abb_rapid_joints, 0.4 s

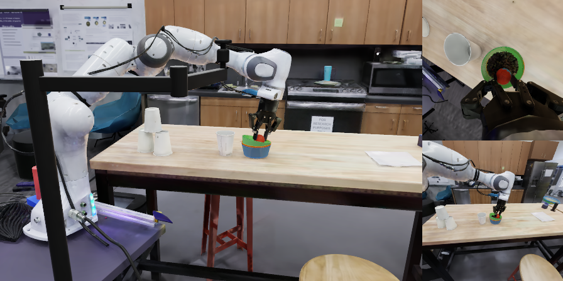R joints -24 47 -29 -64 26 96 85, 540 -460 80, -8 19 -98, 66 -73 -20, 42. Camera -766 -809 481, 88 38 -29, 40 -92 0
MoveAbsJ [-24.3,47.4,-29.4,-63.9,25.7,96.0,84.8], vmax, fine, tool0;
g_MoveTo 41.5;

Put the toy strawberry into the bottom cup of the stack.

MoveAbsJ [-22.5,39.3,-28.7,-65.6,20.5,92.8,79.4], vmax, fine, tool0;
g_MoveTo 20.1;
